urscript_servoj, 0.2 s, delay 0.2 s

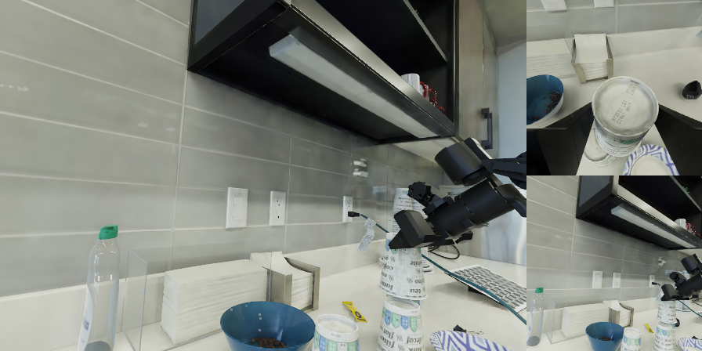R joints -10 103 107 -39 0 0, 510 -96 217, 80 -15 -57, -19 -98 0, 62. Camera 305 479 298, 75 -66 8, -66 -75 6
servoj([-0.1817, 1.8053, 1.8726, -0.6776, 0.0077, 0.0039])
rq_move(73)

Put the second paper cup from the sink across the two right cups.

servoj([-0.1830, 1.7911, 1.8230, -0.6386, 0.0042, 0.0034])
rq_move(78)
